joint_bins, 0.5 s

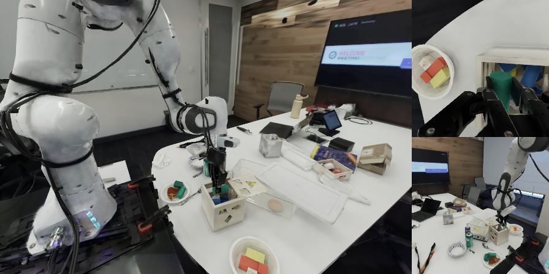R joints 36 23 -42 -145 -5 155 10, 413 -115 184, -15 -29 -95, 16 94 -31, 27. Camera 126 -511 649, 46 77 -44, 86 -52 0

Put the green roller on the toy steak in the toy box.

127 127 129 127 126 129 129 0
